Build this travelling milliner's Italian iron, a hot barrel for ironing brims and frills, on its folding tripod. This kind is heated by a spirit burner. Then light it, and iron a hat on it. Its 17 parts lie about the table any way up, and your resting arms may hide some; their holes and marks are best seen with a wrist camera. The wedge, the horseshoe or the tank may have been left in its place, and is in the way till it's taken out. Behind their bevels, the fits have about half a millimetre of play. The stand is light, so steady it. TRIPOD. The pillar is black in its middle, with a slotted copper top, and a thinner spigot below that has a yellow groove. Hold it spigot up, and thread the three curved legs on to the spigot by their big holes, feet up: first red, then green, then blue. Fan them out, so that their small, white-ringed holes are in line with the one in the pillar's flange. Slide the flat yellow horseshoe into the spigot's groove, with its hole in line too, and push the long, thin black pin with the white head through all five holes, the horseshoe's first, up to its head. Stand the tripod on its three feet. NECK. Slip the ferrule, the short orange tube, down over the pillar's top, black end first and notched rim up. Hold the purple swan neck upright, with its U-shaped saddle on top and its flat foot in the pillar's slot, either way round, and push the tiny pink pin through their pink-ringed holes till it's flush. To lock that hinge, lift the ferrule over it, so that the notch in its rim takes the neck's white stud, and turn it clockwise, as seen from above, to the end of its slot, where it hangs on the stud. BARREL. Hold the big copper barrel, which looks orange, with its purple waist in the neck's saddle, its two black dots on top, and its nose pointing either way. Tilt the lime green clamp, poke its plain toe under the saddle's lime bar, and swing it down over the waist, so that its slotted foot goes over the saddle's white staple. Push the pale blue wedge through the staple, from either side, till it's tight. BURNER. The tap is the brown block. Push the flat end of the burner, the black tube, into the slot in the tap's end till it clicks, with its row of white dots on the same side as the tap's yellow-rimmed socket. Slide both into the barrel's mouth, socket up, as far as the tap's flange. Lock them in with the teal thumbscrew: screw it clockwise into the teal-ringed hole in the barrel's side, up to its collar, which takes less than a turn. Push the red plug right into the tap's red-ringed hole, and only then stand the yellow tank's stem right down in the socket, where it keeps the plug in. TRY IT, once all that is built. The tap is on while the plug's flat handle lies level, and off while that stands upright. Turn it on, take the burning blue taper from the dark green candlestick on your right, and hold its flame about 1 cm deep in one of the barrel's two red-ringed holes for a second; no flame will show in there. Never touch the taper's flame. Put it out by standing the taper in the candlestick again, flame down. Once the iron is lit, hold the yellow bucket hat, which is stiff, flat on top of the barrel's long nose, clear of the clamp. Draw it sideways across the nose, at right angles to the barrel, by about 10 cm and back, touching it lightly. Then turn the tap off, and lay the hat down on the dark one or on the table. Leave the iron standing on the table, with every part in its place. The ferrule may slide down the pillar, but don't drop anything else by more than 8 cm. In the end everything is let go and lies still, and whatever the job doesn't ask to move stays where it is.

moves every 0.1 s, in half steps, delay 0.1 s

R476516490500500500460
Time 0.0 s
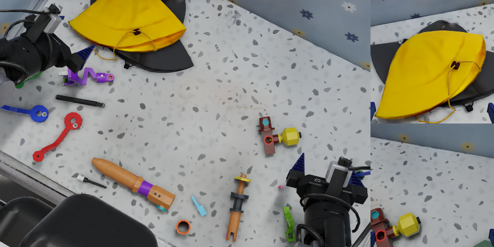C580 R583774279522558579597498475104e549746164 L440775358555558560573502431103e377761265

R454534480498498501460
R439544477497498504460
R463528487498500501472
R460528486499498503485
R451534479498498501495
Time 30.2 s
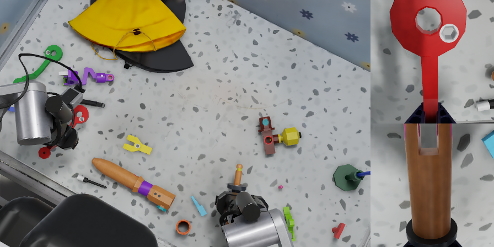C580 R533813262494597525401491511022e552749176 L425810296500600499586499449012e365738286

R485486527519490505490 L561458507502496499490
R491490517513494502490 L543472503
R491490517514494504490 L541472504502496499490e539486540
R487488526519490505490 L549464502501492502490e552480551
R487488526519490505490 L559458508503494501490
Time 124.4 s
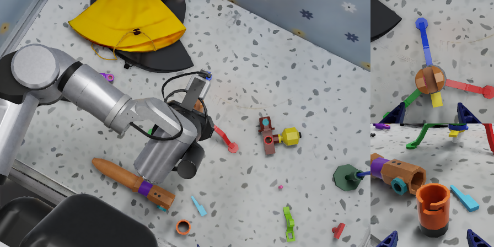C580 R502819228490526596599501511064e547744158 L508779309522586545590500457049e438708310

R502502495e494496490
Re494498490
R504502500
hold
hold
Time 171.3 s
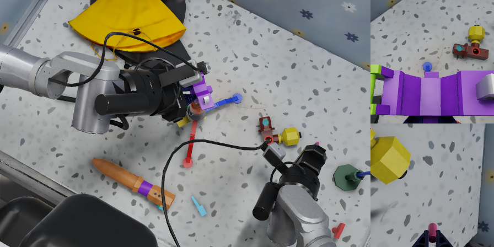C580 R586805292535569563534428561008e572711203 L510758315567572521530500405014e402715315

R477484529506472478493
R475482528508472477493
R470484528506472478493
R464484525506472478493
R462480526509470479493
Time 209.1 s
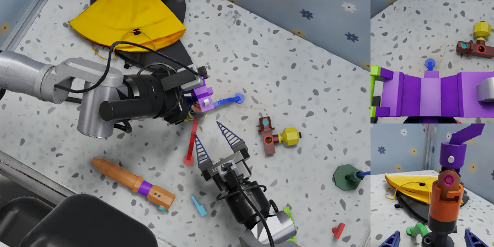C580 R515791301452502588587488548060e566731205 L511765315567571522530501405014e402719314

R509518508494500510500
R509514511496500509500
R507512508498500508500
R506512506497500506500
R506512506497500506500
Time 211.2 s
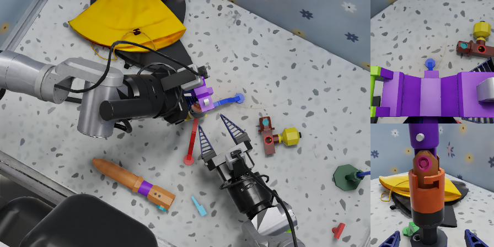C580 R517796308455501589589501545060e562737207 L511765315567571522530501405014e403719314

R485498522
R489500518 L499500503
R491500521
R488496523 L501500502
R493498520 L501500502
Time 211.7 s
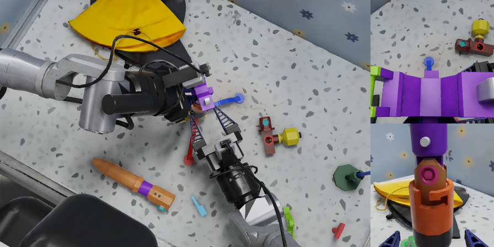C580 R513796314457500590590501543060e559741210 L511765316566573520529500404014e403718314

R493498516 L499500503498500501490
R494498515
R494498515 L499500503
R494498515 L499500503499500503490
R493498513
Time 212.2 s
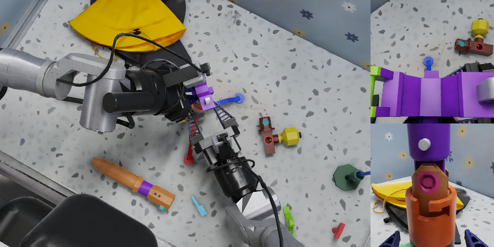C580 R511796317457500590590501543060e558741213 L511764316565573520529500404014e403718314

R496496509500500500460
R498496505500500500460
R499496503500500500460
R501498502500500500464
R501498502500500500464
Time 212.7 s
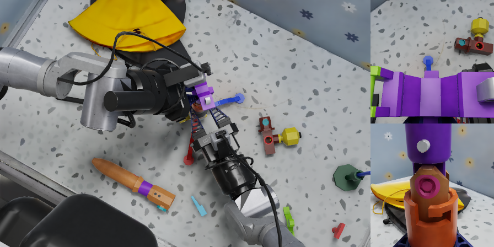C580 R510796319457500590590501543038e557741214 L511764316565574519529500404014e404718315

R501498502500500500464
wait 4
R500494500500496500490
R500488500500494500490
R500486500502492499490
R500486500500492500490
R500486500500492500490
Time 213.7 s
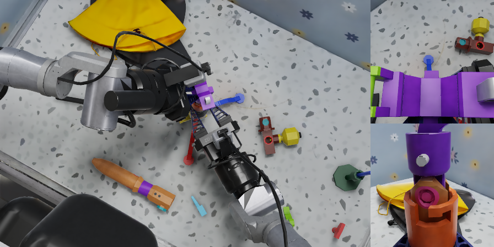C580 R510793319452500588588502548038e559739215 L511765316565574519529500404014e404718315

R500486500500492500490
R500484500503492501490
R500484500503492501490
R498486501502494499490
R498484501502494499490
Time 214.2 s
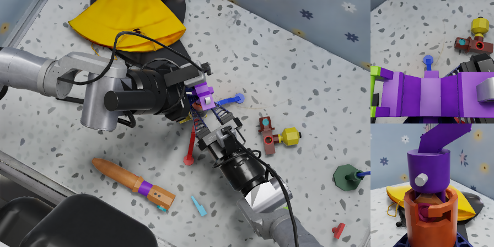C580 R510790318446500584584501554038e560735217 L511765316565574519529500404014e404718315

R500484500500492500490
R500484500500492500490
R500486500
R500484500
R500490500
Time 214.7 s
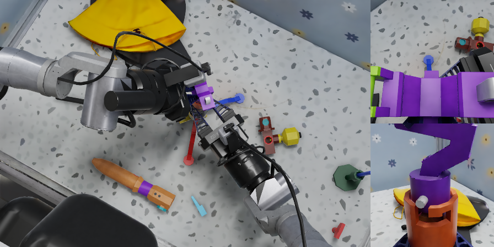C580 R510787318443500582582502557038e561732219 L511765316565574519529500404014e404718315

R498490501
R498488501
R498488501
R500488500
R500486500
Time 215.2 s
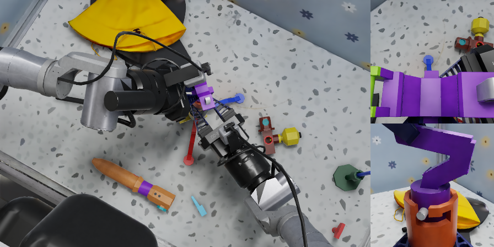C580 R510785318443501582582502557038e562730218 L511765316565574519529500404014e404718315

R499488503e502502492
R499492503e501506493
R500494500
R500496500
R498496501
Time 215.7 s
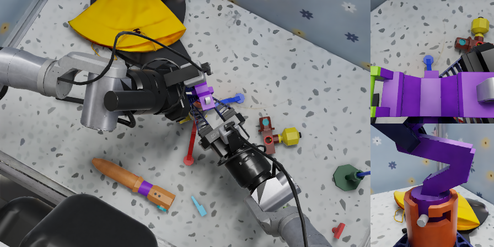C580 R510784318443501582582501557038e563731215 L511764316565574519529500404014e404718315

R498496501
R498496501
R498496501
R500496500
R501496502503514501490
R502496503503528501490
R503498501499532503490
R502498499499534503490
R502498499499534503490
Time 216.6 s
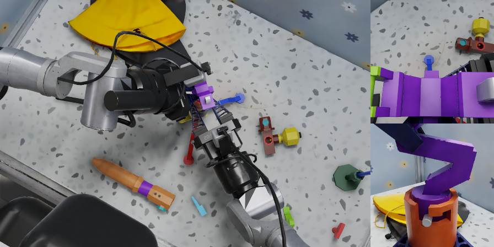C580 R511784319460500592592500540038e562737208 L511764316565574520529500404014e404718315

R502498499499532503490
R503498501499532503490
R503498501499534503490
R502498499499534503490
R502500499499534503490
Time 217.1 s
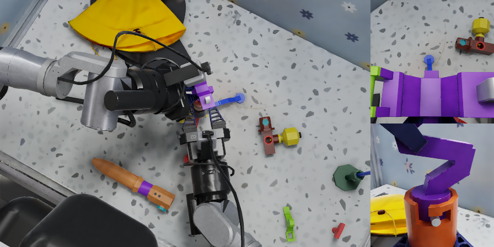C580 R512784319491501600600501509038e552751199 L511764316565574520529500404014e404718315

R502500499500534500490
R502500499500532500490
R502500499501532502490
R502500499500534500490
R502500499500520500490
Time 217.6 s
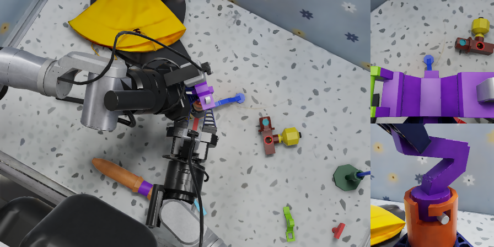C580 R513784319522501597597501478038e539761201 L511764316565574519529500404014e404718315

hold
hold
hold
R498500501500498500518
R498500501500498500518
R498500501500498500515
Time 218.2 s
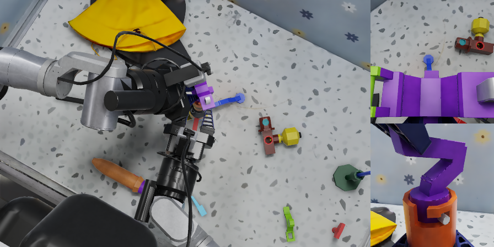C580 R514784319528501596596501472046e534764202 L511765316565574519529500404014e404718315

R491502500
R493502499
R496502500
hold
hold
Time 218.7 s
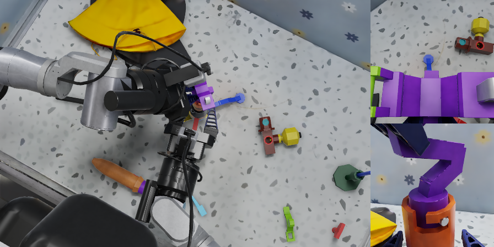C580 R513784319527501596596501473055e534764201 L511765316565574519529500404014e404718315

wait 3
R493500476
R488500459
R486504455
R492502474
R495502480
R496500477 L501500502500498500490
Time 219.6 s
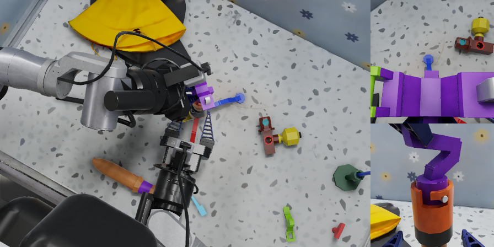C580 R511784311527501596596501473055e535764196 L511765316565574519529500404014e404718315

R495502475
R495500480 L500500500500496500490
R496500484
R497500486
R499502487
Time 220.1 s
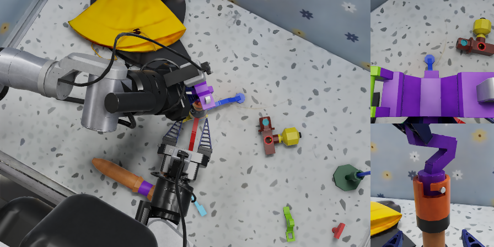C580 R509784306527501596596501473055e535764193 L511765316564574520531500405014e404718315

R499502487 L500500500500496500490
R498500488
R498500492 L502500499500494500490
L500500500500490500490
L499500498500494500490
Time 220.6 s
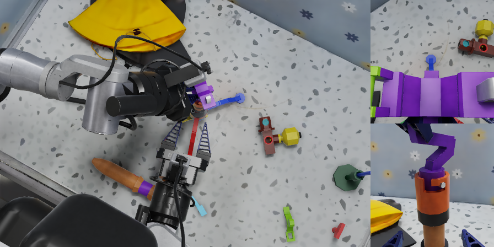C580 R509784305527501596596501473055e535764192 L511765316564574523534500406014e405718315

L501500497
L500500500500498500516
L500500500500498500516
L500498500500500500512
L501496502
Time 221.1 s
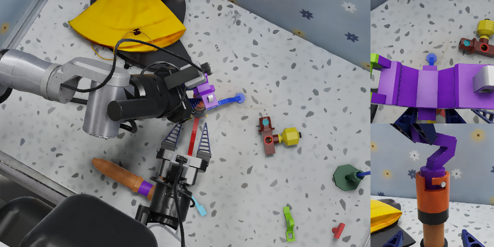C580 R509784304527501596596501473055e535764192 L511765316563574524536499407027e406719314

L502496503
L502496503
L502496503
hold
hold
hold
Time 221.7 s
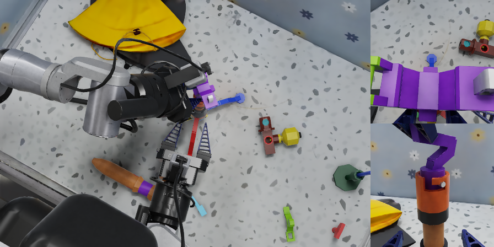C580 R509784304527501596596501473055e535764191 L511765316563574524536500407028e405718315

hold
R519508480496498500482 L480478493
R537518461491494500482 L462456485
R541522451491492500490 L456446483
R523512468494496501500 L470464487
R525514467492496502500 L477480499495492498500
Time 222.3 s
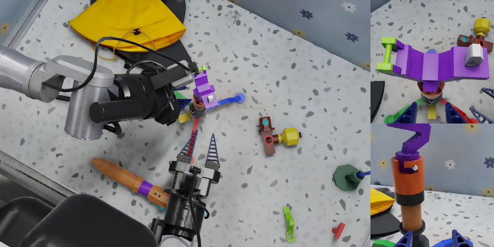C580 R516787297524506597597499476037e543758185 L504757314563574524536499407028e401714315

R535518457492492502500 L475486505487484501500
R545524449489492501500 L471488510485482502500
R524512470494496501500 L483492507491490500500
R524512470494496501500 L490502510491488500538
R534518458492492502500 L490512515485482502538
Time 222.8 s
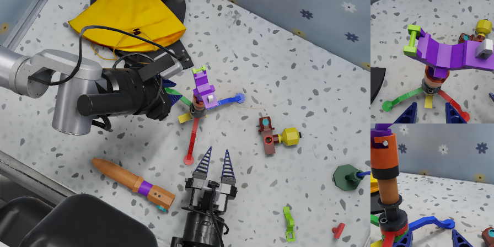C580 R524791287519513597598499481037e552749177 L499753315561576524546491412035e397711315

R544522448489492501500 L490514519483480503523
R524512470494496501500 L494510510489490501505
R524514470494496501500 L493510508489490501500e502516499
R534520458492494502500 L491514512485482502500e502516499
R546524447488494500500 L490516515482480501500
